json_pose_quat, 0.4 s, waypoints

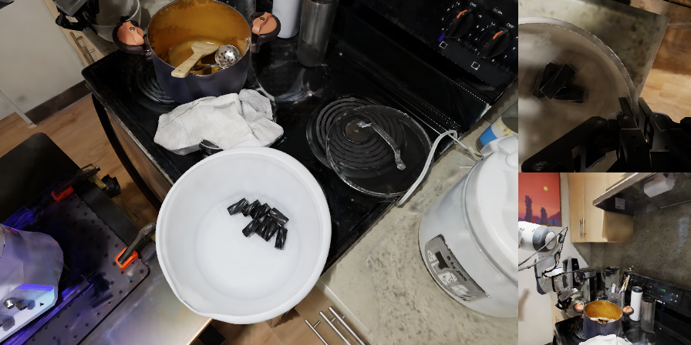R 483 424 19, 19 2 -98, -98 -11 -19, 7. Camera 187 -409 660, 35 29 -89, 65 -76 0
{"arm": {"position": [0.483, 0.424, 0.019], "rotation": [0.071, -0.741, 0.665, -0.063], "gripper": 0.007}}

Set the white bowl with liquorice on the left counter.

{"arm": {"position": [0.483, 0.422, 0.019], "rotation": [0.070, -0.741, 0.665, -0.060], "gripper": 0.042}}
